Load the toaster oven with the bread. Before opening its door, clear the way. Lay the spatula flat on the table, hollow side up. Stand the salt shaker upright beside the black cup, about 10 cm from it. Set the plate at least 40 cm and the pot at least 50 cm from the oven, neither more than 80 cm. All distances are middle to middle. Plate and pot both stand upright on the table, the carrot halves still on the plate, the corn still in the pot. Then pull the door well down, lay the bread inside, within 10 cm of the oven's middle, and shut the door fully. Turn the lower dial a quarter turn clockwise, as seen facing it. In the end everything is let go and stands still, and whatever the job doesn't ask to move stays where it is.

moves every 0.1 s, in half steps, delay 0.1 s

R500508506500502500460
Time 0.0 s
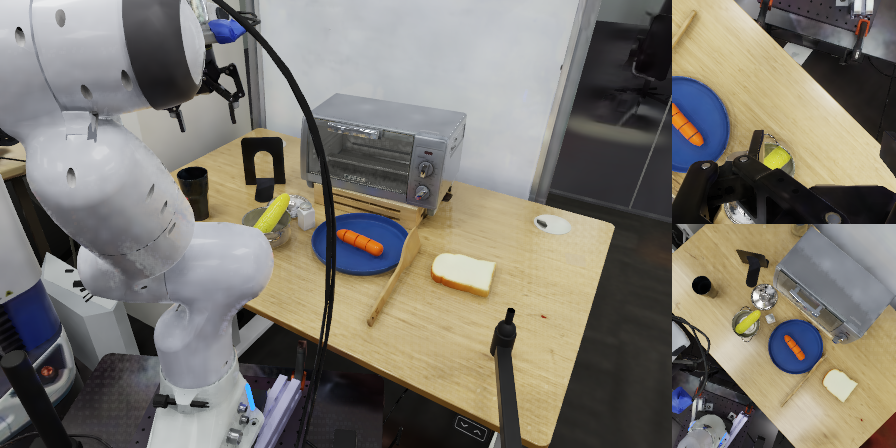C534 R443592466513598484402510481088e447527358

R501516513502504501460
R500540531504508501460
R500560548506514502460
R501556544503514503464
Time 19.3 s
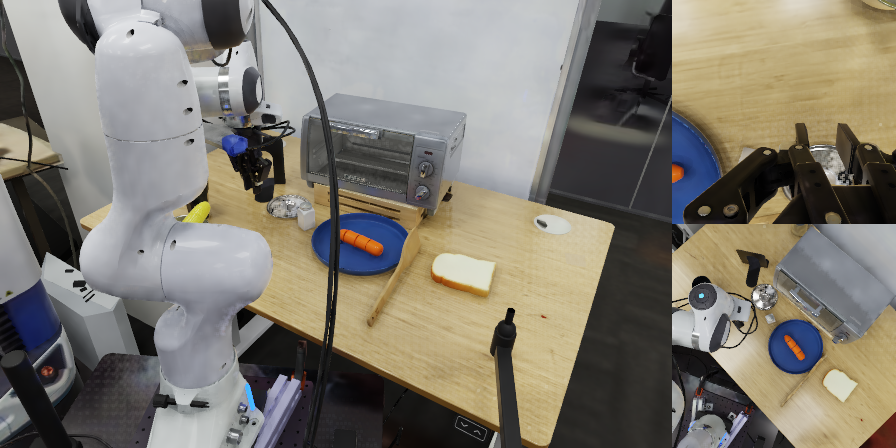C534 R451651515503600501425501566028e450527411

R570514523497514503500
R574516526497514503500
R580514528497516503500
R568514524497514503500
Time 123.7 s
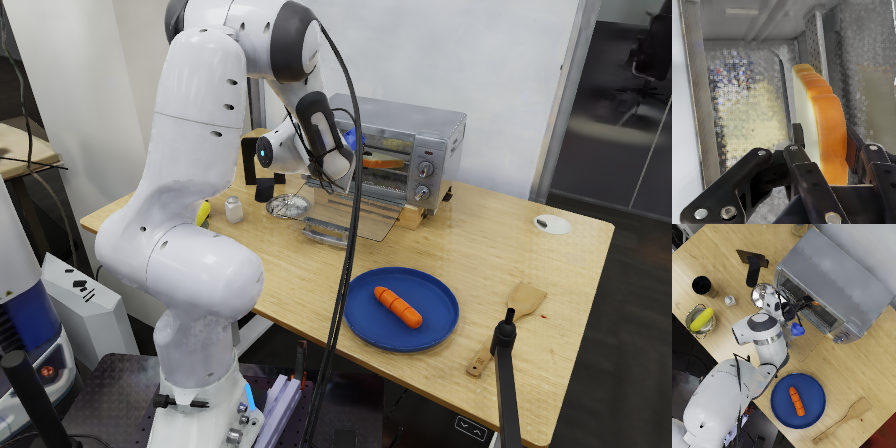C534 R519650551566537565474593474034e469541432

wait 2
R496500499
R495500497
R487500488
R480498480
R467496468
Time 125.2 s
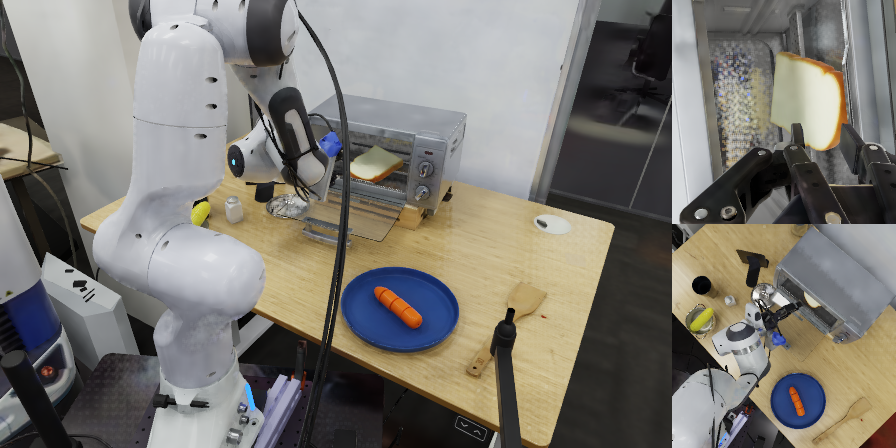C534 R505647538566536566475593474034e462534423

R478492473
R481492476
R488494484
R490496485
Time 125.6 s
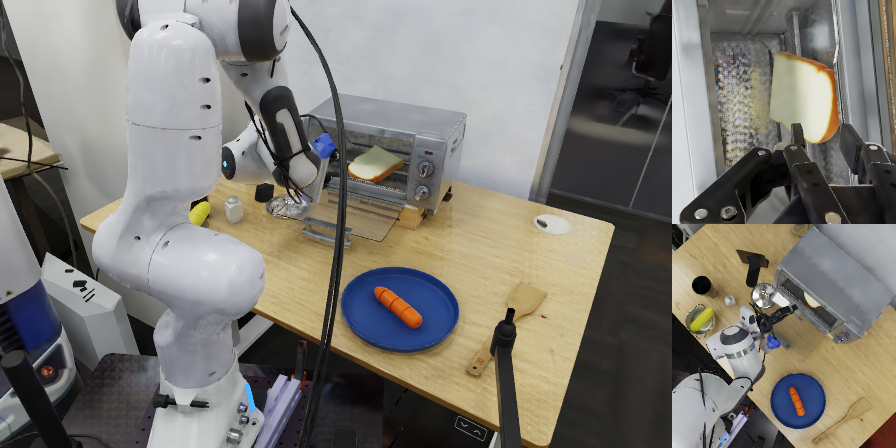C534 R502647535566536566475593474034e460532420

R487496486
R485496486
R485496486
R490496489
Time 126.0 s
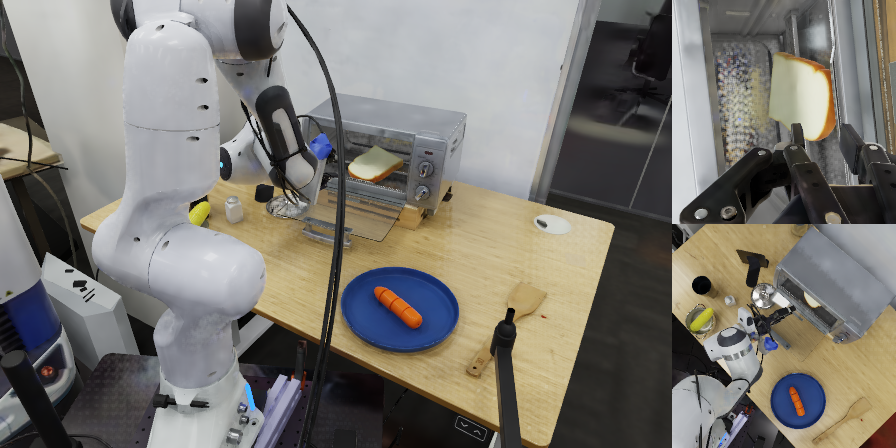C534 R500646533566536566475593474034e459531419

R494496492
R497498495
hold
hold
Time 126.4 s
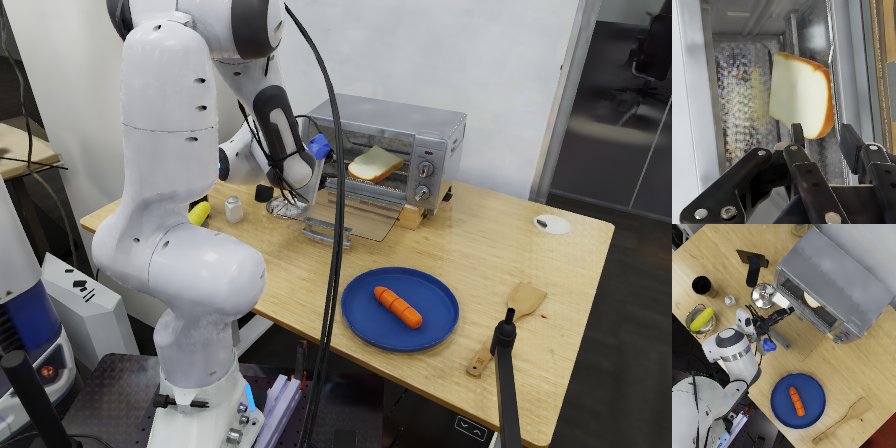C534 R500646532566536566475593474034e458531418

hold
hold
hold
hold
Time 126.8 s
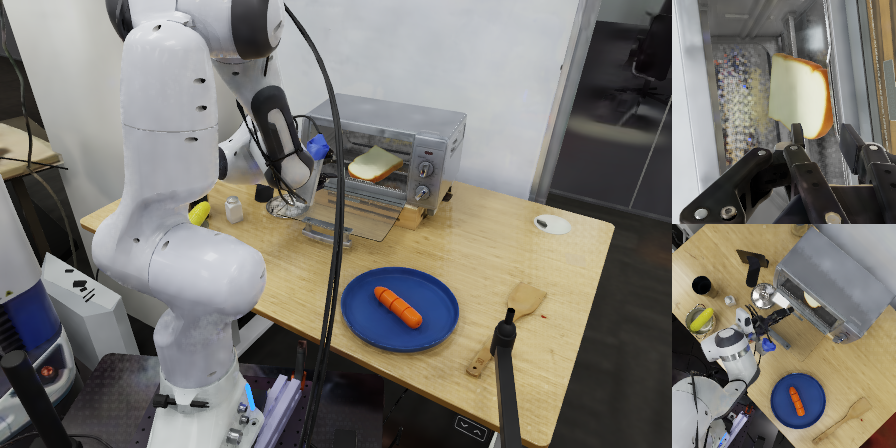C534 R499646532566536565474593475034e458531418

hold
hold
hold
R493504494496500501466
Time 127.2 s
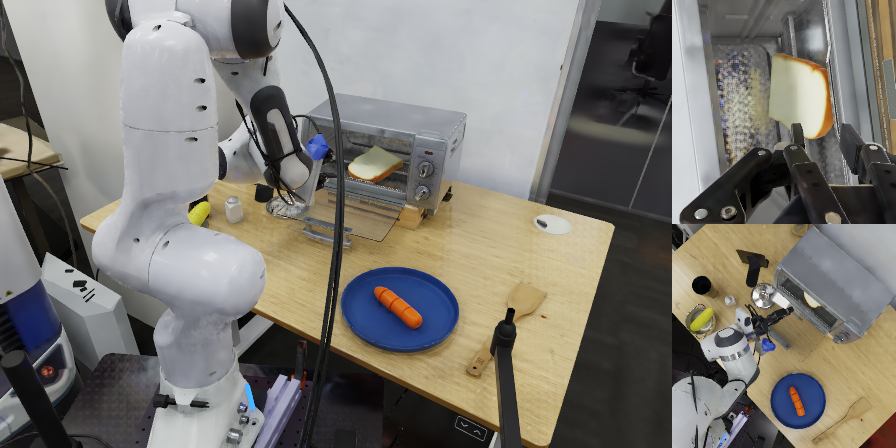C534 R499646532567536565474593475034e458530418

R483508487491500502466
R460516473481500503469
R439522459472498503480
R438520461474496503490
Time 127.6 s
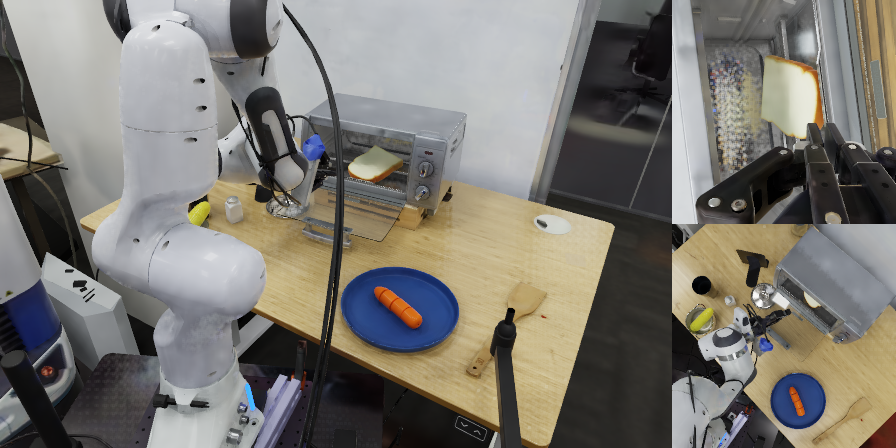C534 R497648529567540562473592471005e457530417

R431520457472496503500
R428522452470496504500
R423526448467496506500
R438518461474494503500
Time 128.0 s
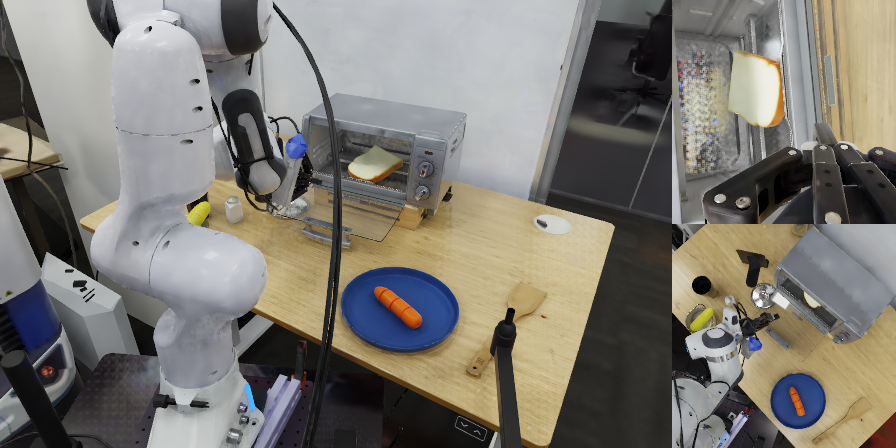C534 R487651523567550556471586458000e454529415

R436518460474494503500
R435522458472496505500
R424526451469496506500
R439520465476494504500
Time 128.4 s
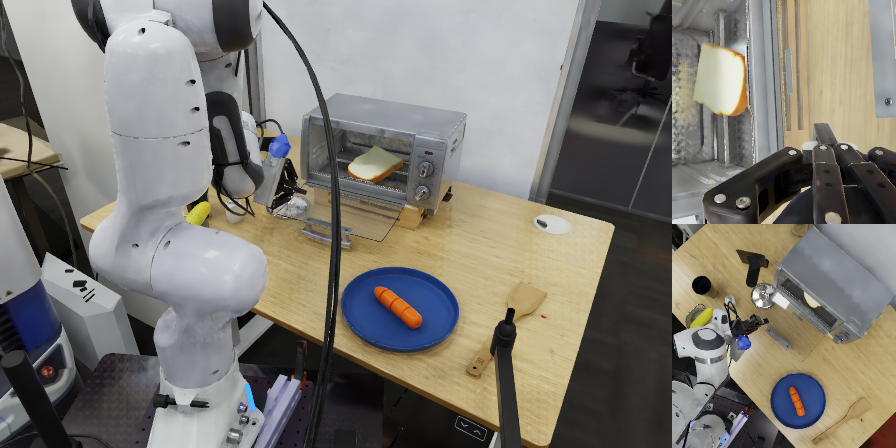C534 R478655516566558548469579447000e452528413

R440528467478494504500
R443538466478496504500
R447542467481496503500
R452560477485496502500
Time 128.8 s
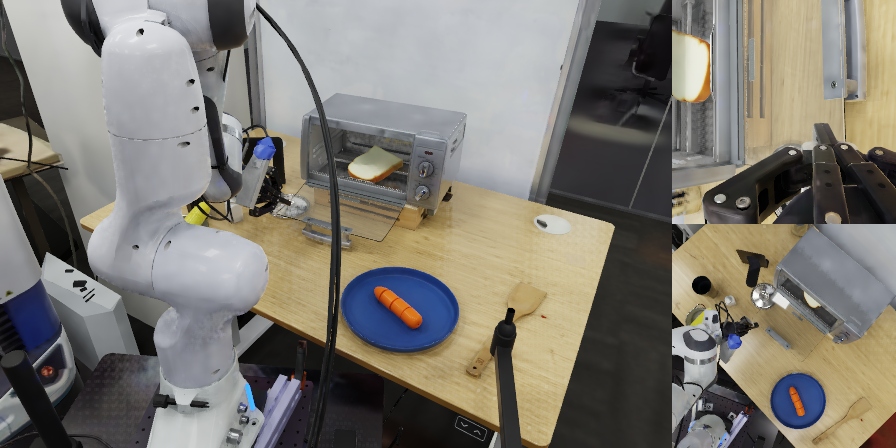C534 R468660509564565541468571437000e450528413

R461578483489498501500
R475568493492498500500
R488572507
R496572524
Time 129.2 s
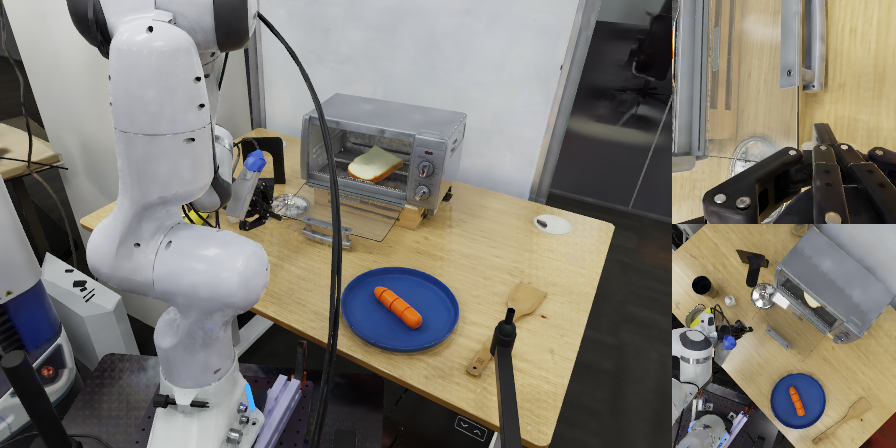C534 R464668504563568538469567433000e450530417

R508566541
R518562550
R525550554
R531538554
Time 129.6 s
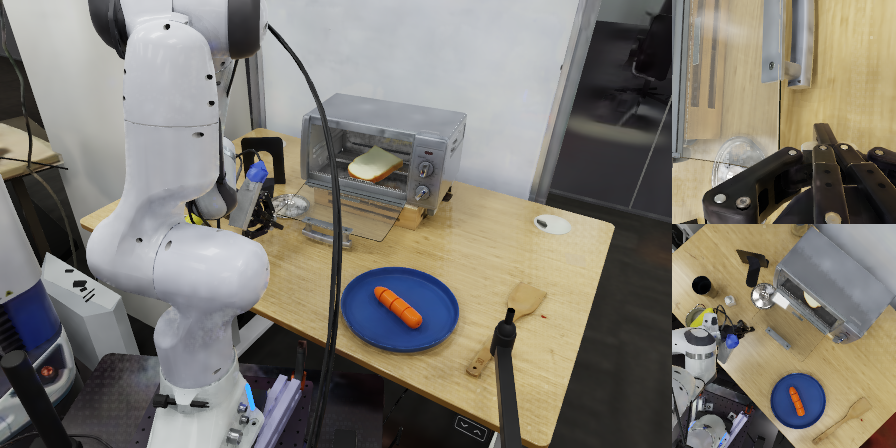C534 R465674507563567538469567432000e452532423

R526520548
R520504541
R511480530
R504458522
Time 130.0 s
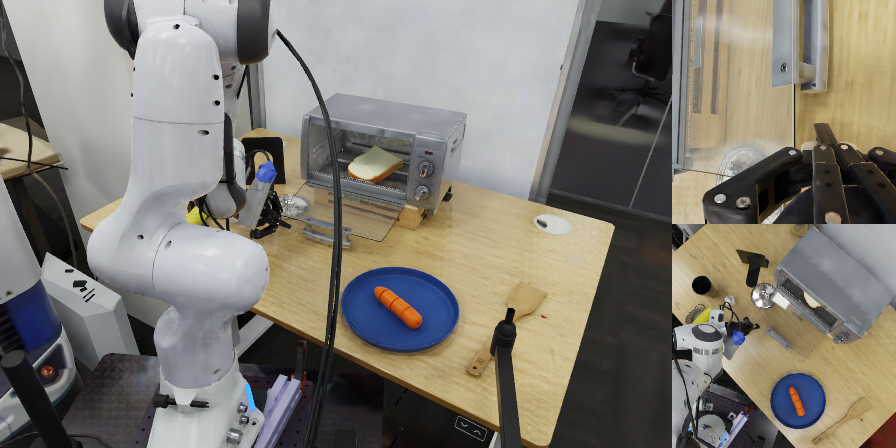C534 R469675511564567537468568433000e454534426

R502430517
R502402517
R507372527
R513354537504496499500
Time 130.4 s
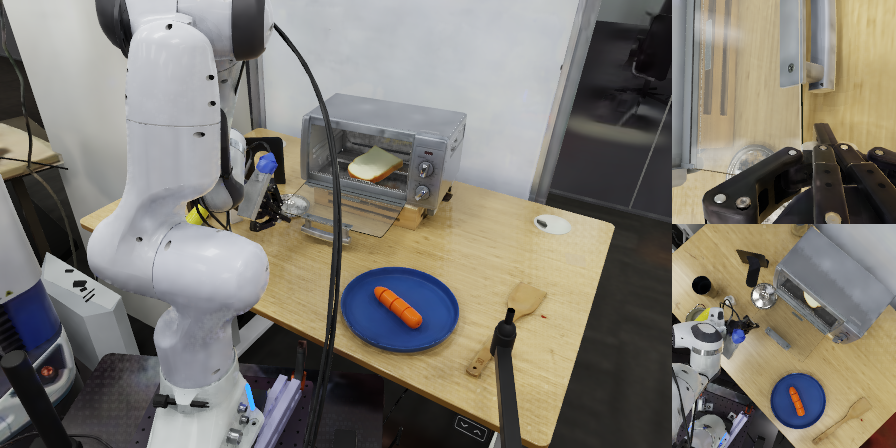C534 R469670511563569535467565432000e453532422

R521346553506494500500
R528348566507494498500
R535360578507494498500
R541374588504494499500
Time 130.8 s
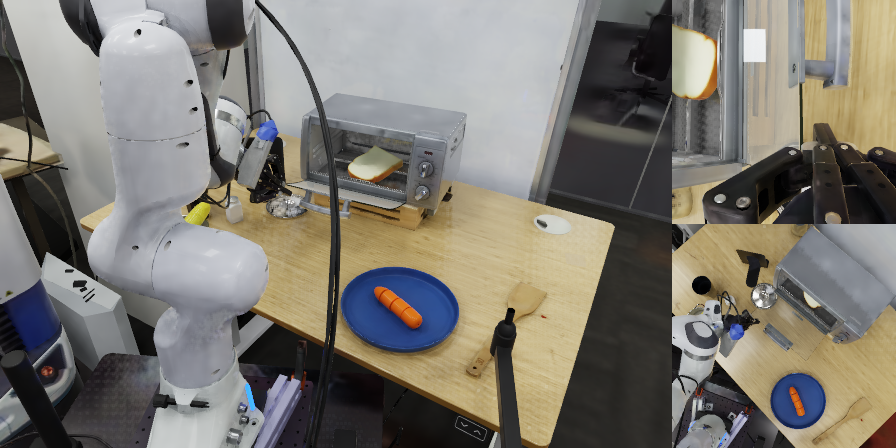C534 R471651515563568536467566433000e450527410

R544392599
R548408608
R548426612
R550442615
